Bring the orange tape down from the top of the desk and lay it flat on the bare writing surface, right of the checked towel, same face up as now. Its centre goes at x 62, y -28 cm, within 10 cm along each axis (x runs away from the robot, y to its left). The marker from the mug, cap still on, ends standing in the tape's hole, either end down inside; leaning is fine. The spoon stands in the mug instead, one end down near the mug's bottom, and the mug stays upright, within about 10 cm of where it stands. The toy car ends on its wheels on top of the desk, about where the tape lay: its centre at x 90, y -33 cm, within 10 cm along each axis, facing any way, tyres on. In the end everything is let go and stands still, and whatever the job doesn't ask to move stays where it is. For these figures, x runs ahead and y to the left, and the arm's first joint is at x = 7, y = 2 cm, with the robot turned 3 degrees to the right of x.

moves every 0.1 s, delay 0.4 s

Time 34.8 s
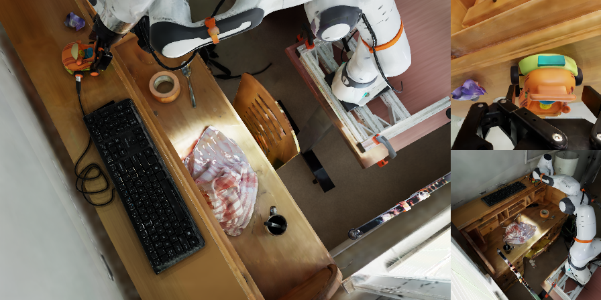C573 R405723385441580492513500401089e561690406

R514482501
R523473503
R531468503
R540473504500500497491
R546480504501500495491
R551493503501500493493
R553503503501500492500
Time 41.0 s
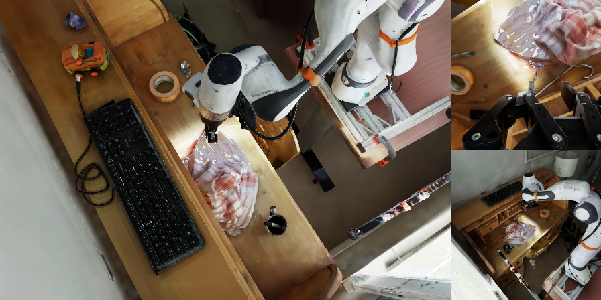C573 R489758332489599499504499400042e595669399

R576566407500505496500e482524462
R572558421499505496500e486523465
R562548437499505497500e489520471
R548536454499504498500e492516478
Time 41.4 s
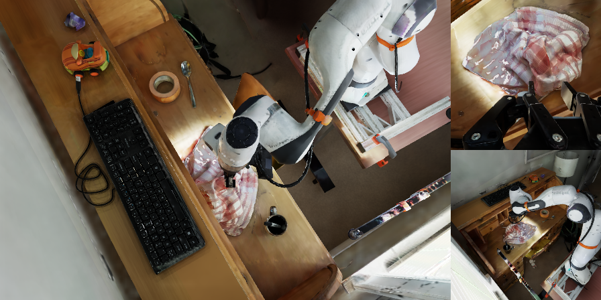C573 R503773310494600500499500400042e589673391

R530523470e495511486
R513511483e497505493
R502503492
R497500496
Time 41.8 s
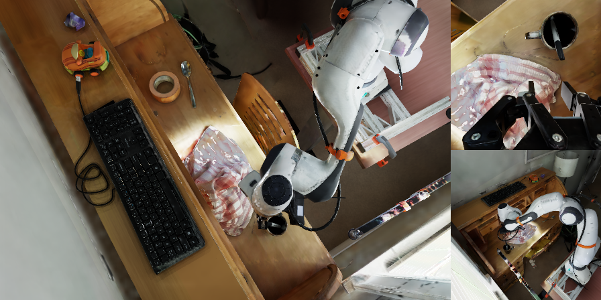C573 R528791286500600501494501400042e585680381

R498500498
R498501498
R499501499
hold
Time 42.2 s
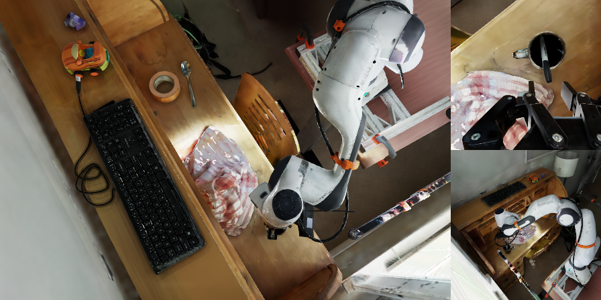C573 R533795280502600501492502400042e584682378

hold
R502501501
R502501501
R502501501
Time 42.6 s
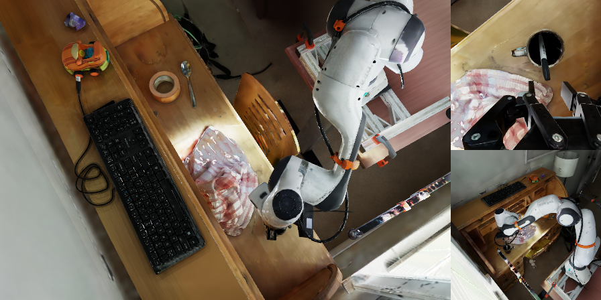C573 R533794280501600501492501400042e584682378

hold
hold
R500499501
R500498501
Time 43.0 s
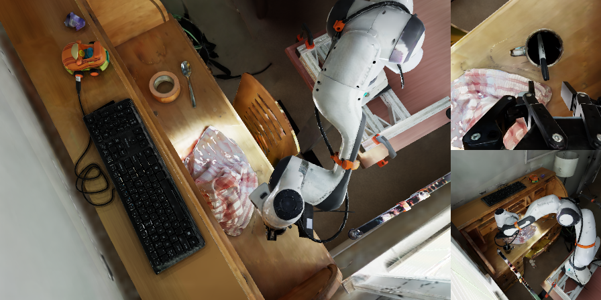C573 R533795280500600500492500400042e584682378

R500510499500499500500
R500521497500497500500
R501533496500496500500
R501542494500496499500
R500543494500497499500
R499540495
R498530496
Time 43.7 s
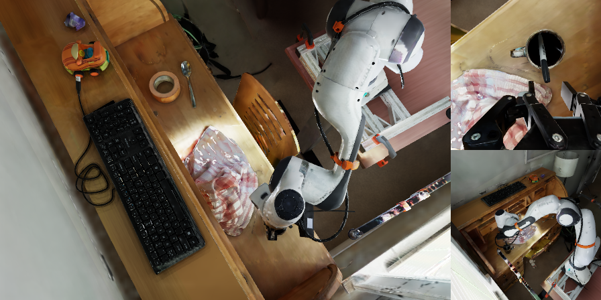C573 R533798280500600500493500400042e583683377

R496522497
R496512498
R495506498
R496503498
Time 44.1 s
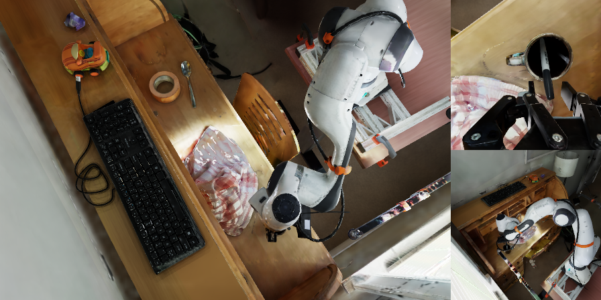C573 R534810279501600500496500400042e579687374

R496502498
R496502498501500501460
R496502498501500501460
R496502497500500501461
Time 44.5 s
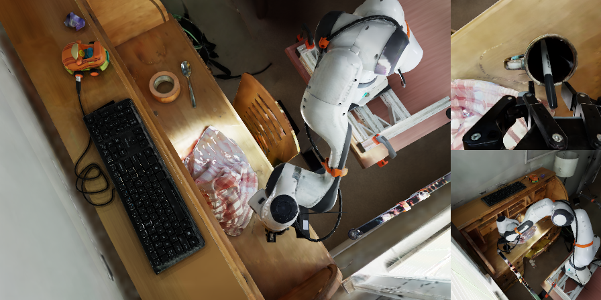C573 R534813279501600500497500400042e578689373

R497502497500500501472
R498502498500500500482
R498502498500500500487
R499502499500500500487
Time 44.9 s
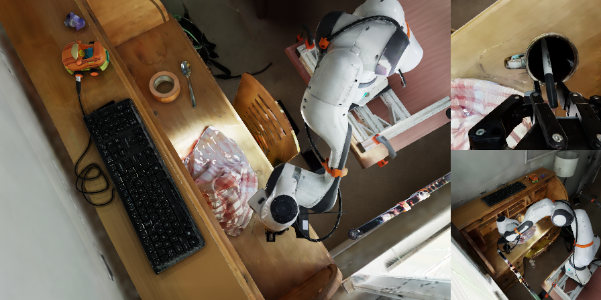C573 R534813279501600500497500400018e578689373

R499502500500500500487
hold
hold
hold
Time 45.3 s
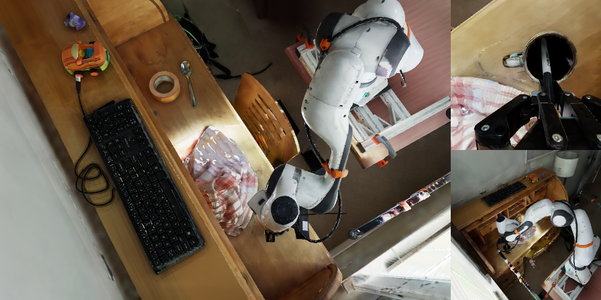C573 R534813278500600500497500400013e578689373

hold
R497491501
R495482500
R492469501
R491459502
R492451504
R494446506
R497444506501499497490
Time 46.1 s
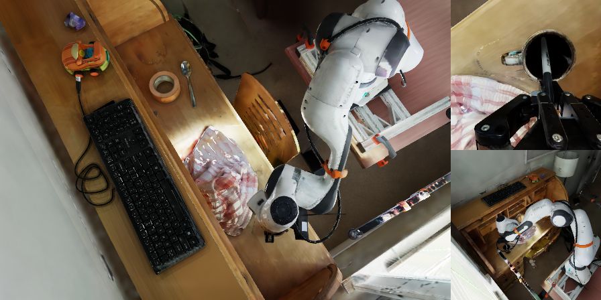C573 R532812278499600499496499400013e578689373

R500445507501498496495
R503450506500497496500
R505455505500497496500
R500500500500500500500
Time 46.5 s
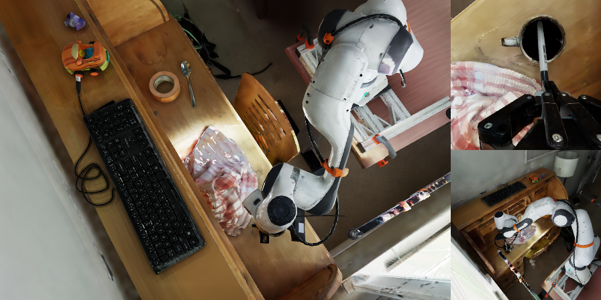C573 R526800277497600500494500400000e580687374

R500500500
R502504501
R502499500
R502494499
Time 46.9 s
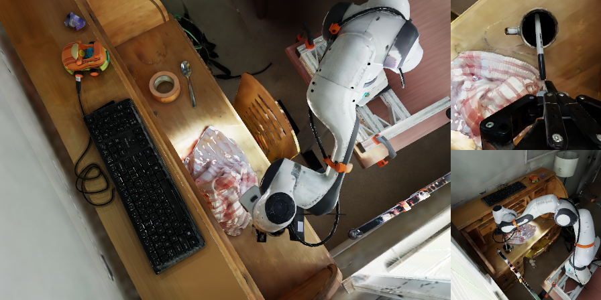C573 R524790277496600500494500400000e581685376

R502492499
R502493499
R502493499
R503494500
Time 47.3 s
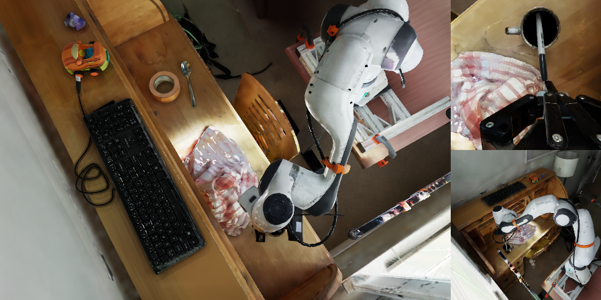C573 R523793277497600501493500400000e581686375

R503495500
R503496501
R503496502
R502497503
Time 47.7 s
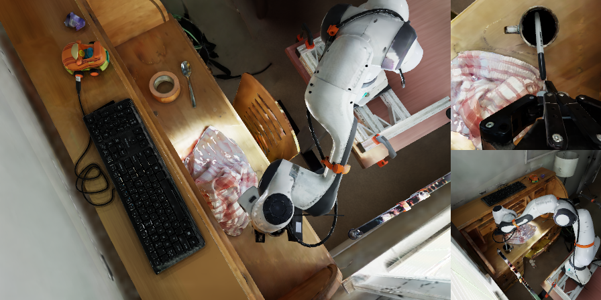C573 R523792277496600500493500400000e581686375

R502499503
R502500504
R503501504
R502501504
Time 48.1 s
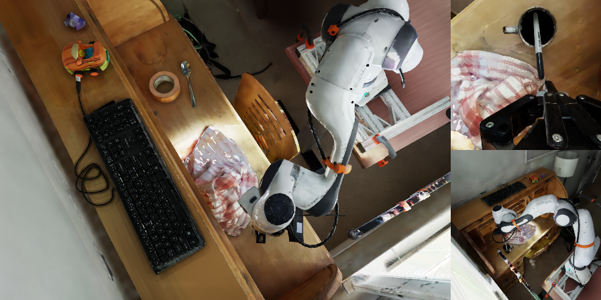C573 R523791276496600500494500400000e581685375

R502500503
R501500502
hold
hold
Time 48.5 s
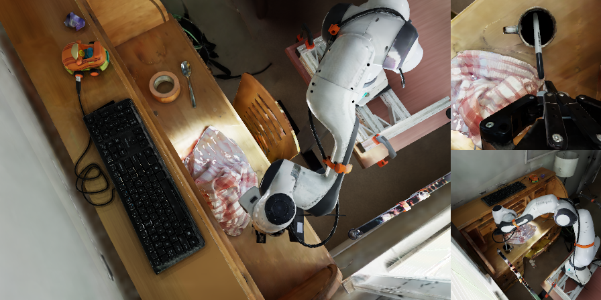C573 R524791276496600500494500400000e581685376

hold
hold
hold
R503504499500498499516
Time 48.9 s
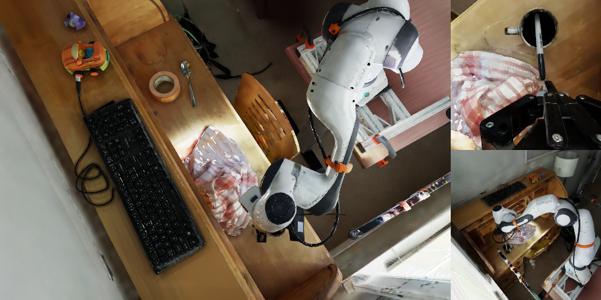C573 R524791277496600500494500400000e581685376

R506508499500496498516
R509513499500494497535
R511517498499492497525
R508524497499492497522
R505530495498494498515
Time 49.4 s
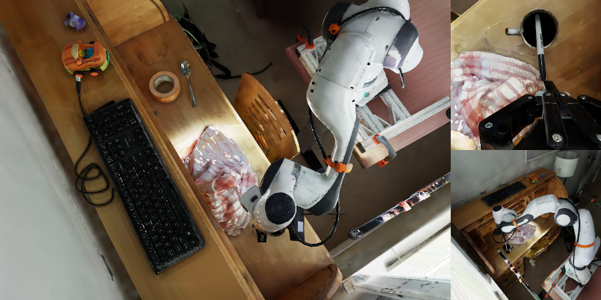C573 R524791277497600500494500400008e581685376

R501535492497496498505
R499538491497497499500
R497538492497497500500
R495537492497497501500
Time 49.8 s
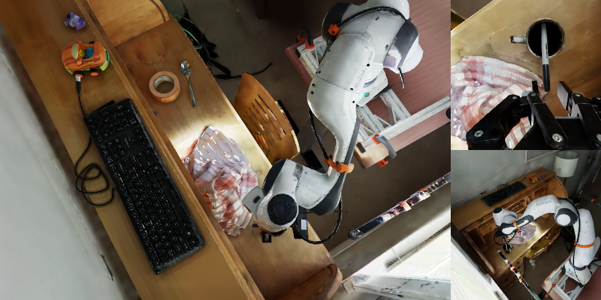C573 R528795278499600502499502400036e581685376

R494531493498497501500
R493525493498498501500
R492517493498498502500
R492511493498498502500
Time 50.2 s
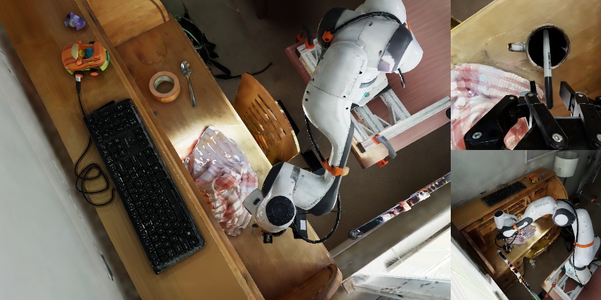C573 R530804278501600502500502400038e579688374

R492508493498499502500
R492506493498499502500
R492506493498499502462
R492506493498499502462
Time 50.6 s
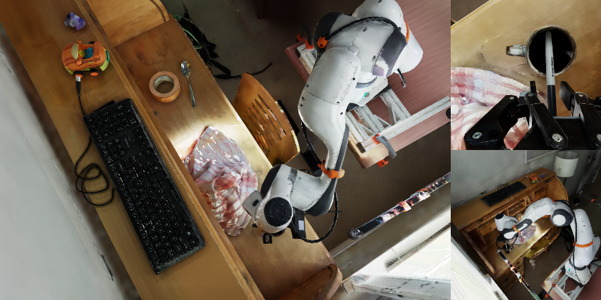C573 R531810278502600501501501400038e577690373

R493507494499499502465
R496506495499499501476
R498503495500499501486
R499503497500499500488
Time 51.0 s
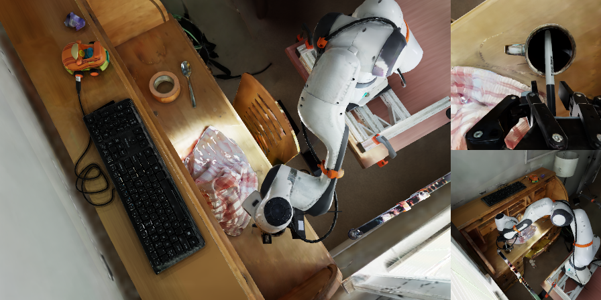C573 R530810278501600500501500400025e577690373

R499503498500499500488
R499503499500499500488
R499502500
R500502500
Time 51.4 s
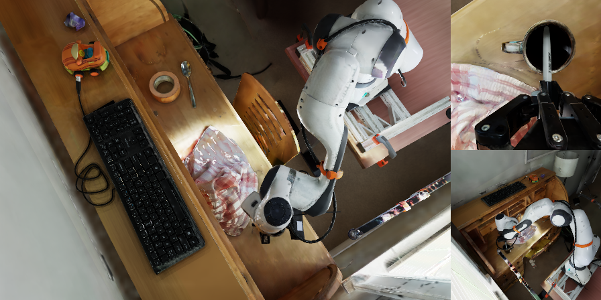C573 R529811277500600500501500400013e577691372

hold
R501502501
R497494501
R493486501
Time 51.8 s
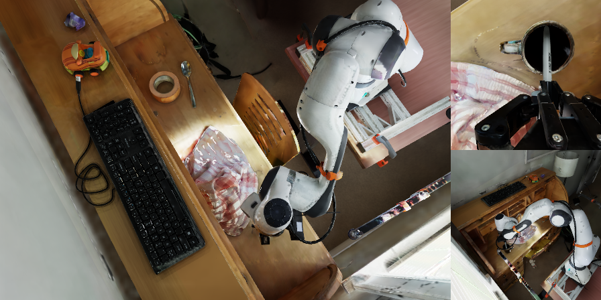C573 R528811276499600500502500400013e577691372

R491475501
R490464501
R493456503
R497450505
R502451506
R506454507501501497490
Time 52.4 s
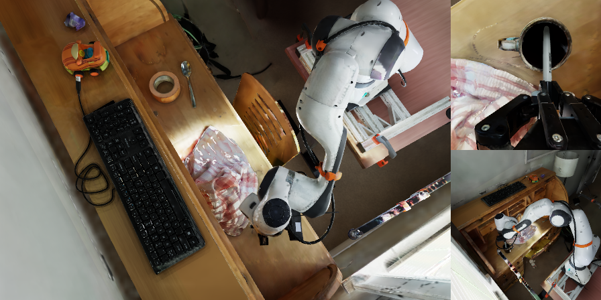C573 R527810275499600499503499400013e577691372

R508464507500501496490
R509474507500501496490
R510482507500501496490
R510485506500501496490
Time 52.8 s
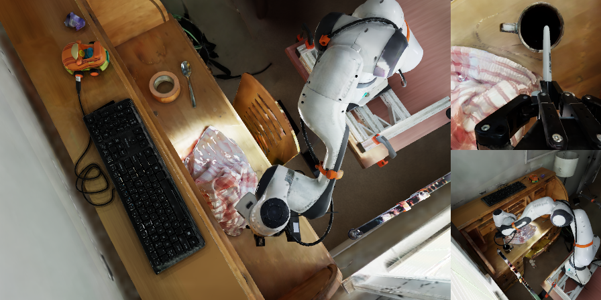C573 R523799275497600499503500400013e578689373

R510486506500501496490
R510486506500501496490
R508487506
R506489505
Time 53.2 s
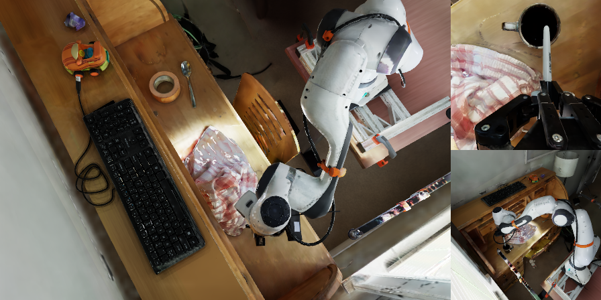C573 R522796275497600499503499400013e579688374

R504494504
R503499503
R502502502
R500503501
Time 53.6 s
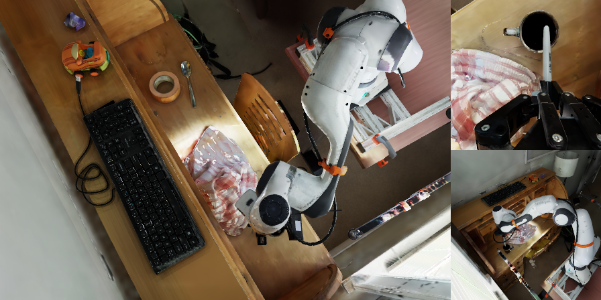C573 R524794275500600499502499400013e579687375

R499502500
R498501499
R498500498
R498500498
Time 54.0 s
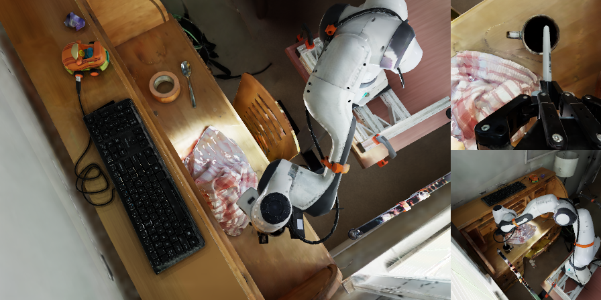C573 R525792277501600500502500400013e580686376

R499500498
R499500498
R499500498
R499500498
R499500498
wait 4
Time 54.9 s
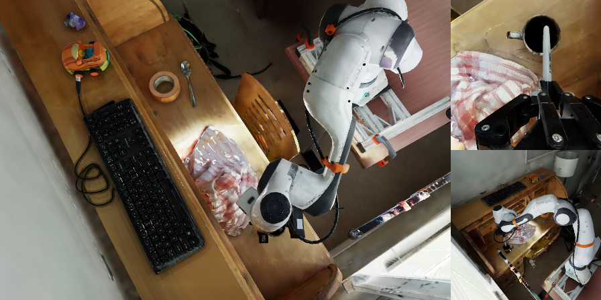C573 R525793277500600499502499400013e580686376

R496498511501501501490
R492495521
R488491534501503501490
R485488544501504501490
R485487548500504501490
R486487550500503501490
R487488550500503501490
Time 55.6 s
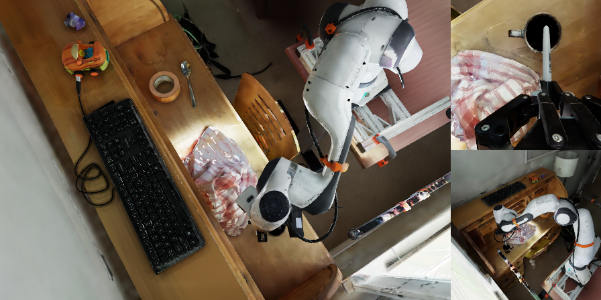C573 R523792279500600500500500400013e580684378

R487489549500503501490
R486491548500504501490
R486492548501504501490
R485493547501504501490
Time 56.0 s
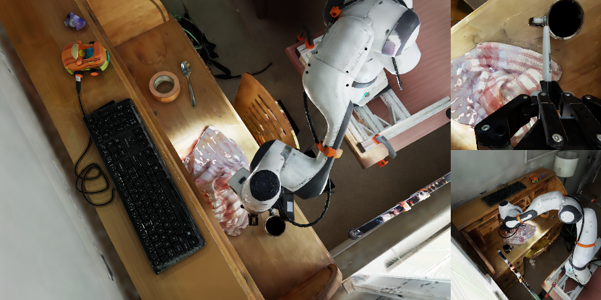C573 R518789291499600500496500400013e582680383

R484493546500503501490
R483494545500503501490
R482495545500503501490
R481496544500504501490
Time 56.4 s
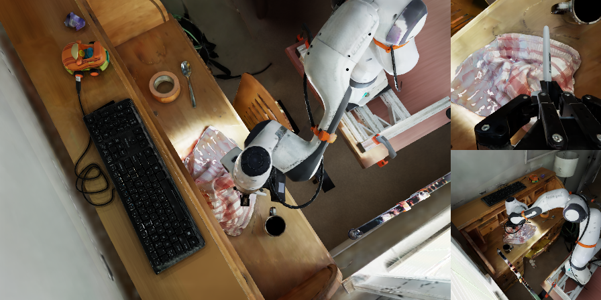C573 R512786304499600500492500400013e585676389

R480496543500504501490
R480497542500503501490
R479498541500503501490
R479499540500503501490
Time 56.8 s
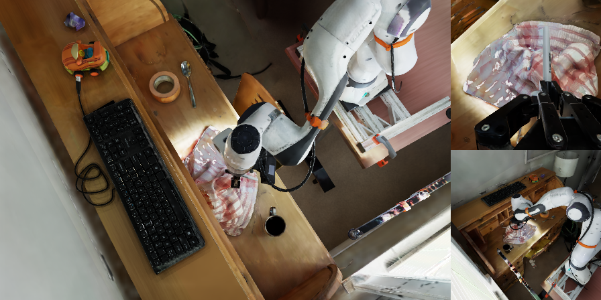C573 R505785319498600501487500401013e587673394

R478499540499503501490
R477500539499503501490
R477501539500503500490
R476502539500504500490
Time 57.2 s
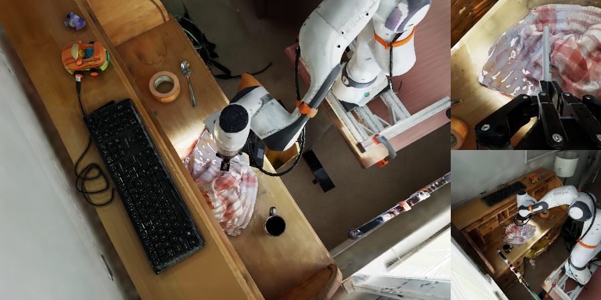C573 R497785332497600501483501401013e587672398

R475502537500504500490
R474503536499503501490
R472504534499503501490
R470506533499503500490
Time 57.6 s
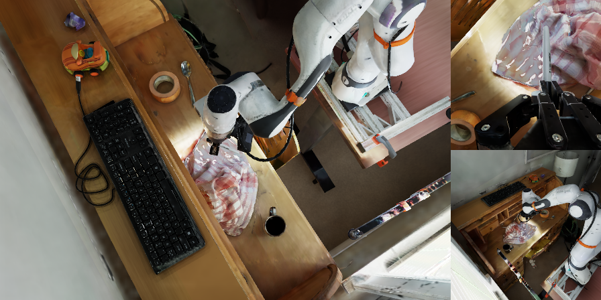C573 R490785344496600502479501402013e587672400

R469508533500503500490
R466509532499503500490
R464510531499503500490
R464510531499503500490
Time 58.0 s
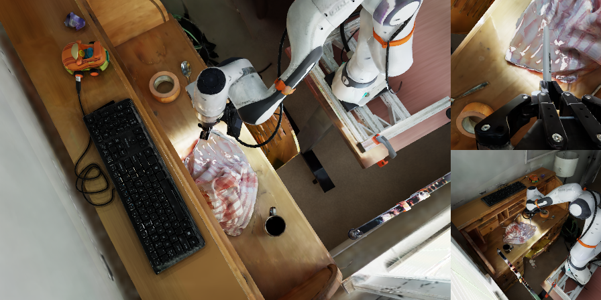C573 R483785355494600502475501403013e585672403

R463510531500503500490
R463510531500503500490
R463510531500503500490
R463510532500503500490
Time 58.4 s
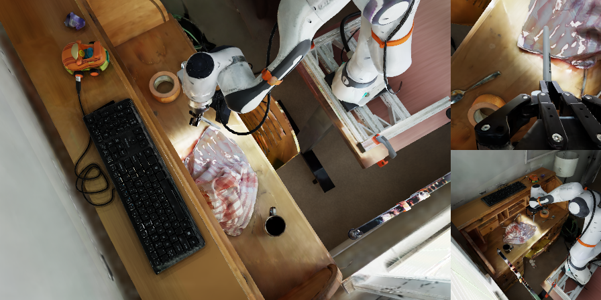C573 R475786366494600502471500404013e582674405

R463511533500503500490
R463511533500503499490
R463511533500503499490
R463511533500503499490
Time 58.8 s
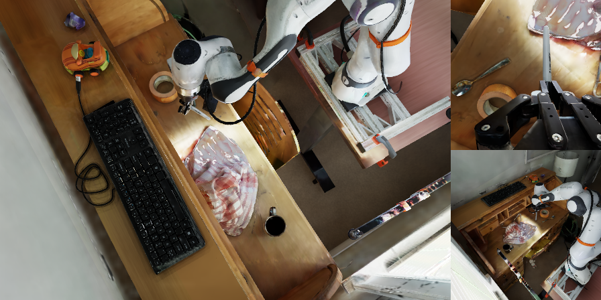C573 R467788377493600503467500406013e577676407

R464511533500503499490
R464510534500503498490
R465510534500503498490
R465510534500503498490
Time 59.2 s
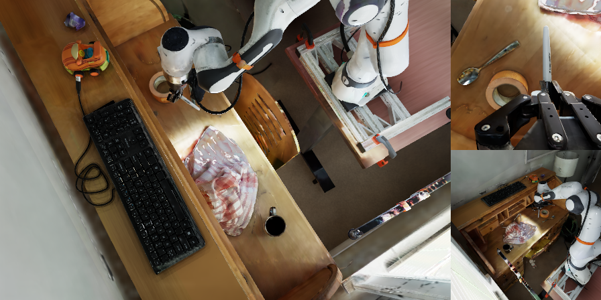C573 R457790388492600503463500407013e572680409

R465511534500503498490
R465511534500503498490
R465511534500503498490
R465513533499503498490
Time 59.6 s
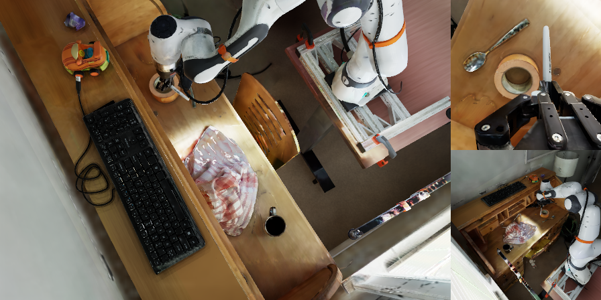C573 R448792399490599504459499409013e566685412

R466515533499503498490
R468523530500503498490
R471529527500502498490
R477538519
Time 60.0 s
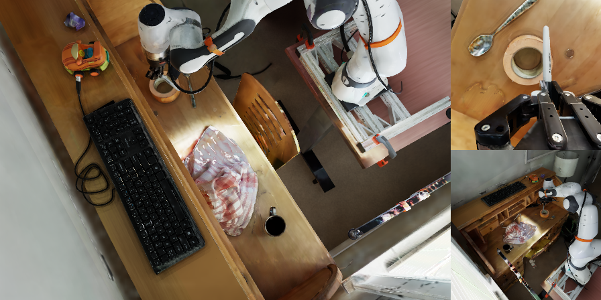C573 R439793410490599504455499410013e560692415

R482543513
R487543507
R489539503
R490533502
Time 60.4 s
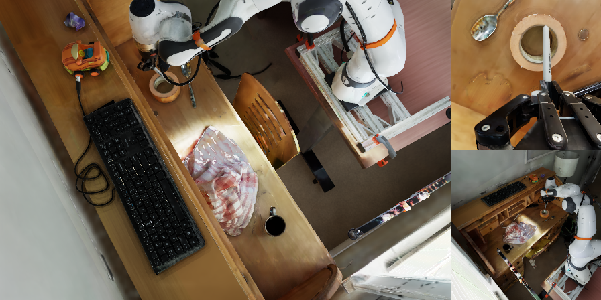C573 R431799420490599504452499412013e553701418

R491527501
R492522502
R493519502
R494517502
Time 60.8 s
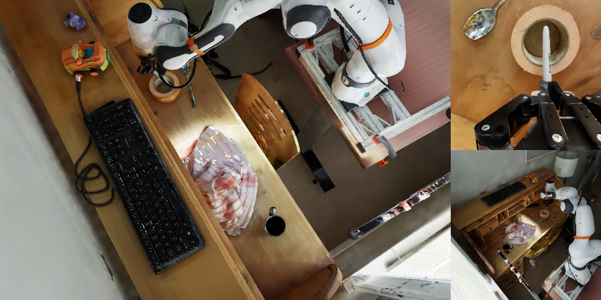C573 R430810421492600504452500412013e550707419

R494515502
R494515502
R494515502
R494514502
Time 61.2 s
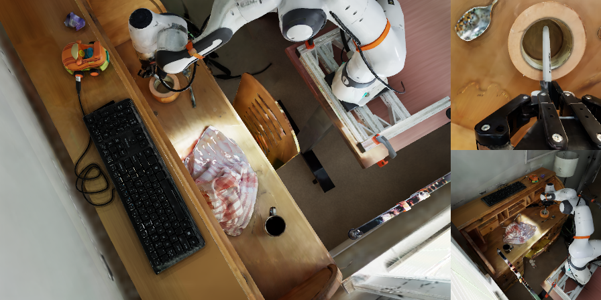C573 R429815421492600504452499412013e548711419

R495511502
R495509503
R495507503
R495506503
